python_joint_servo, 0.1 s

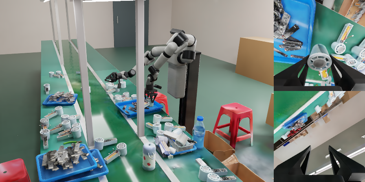R joints 3 76 -21 -125 -91 27 -9, 519 -273 219, 99 13 -9, -5 83 56, 54. L joints -104 40 -124 -109 -11 -12 -38, 285 144 144, -2 3 -100, -35 94 3, 57. Camera 952 1704 839, -32 -88 -34, -94 34 0
right.servo_j([0.053, 1.321, -0.371, -2.187, -1.580, 0.469, -0.148])
right.gripper.move(0.054)
left.servo_j([-1.823, 0.691, -2.160, -1.894, -0.193, -0.204, -0.669])
left.gripper.move(0.057)

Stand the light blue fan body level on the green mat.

right.gripper.move(0.055)
left.servo_j([-1.813, 0.724, -2.180, -1.922, -0.390, -0.284, -0.617])
left.gripper.move(0.017)
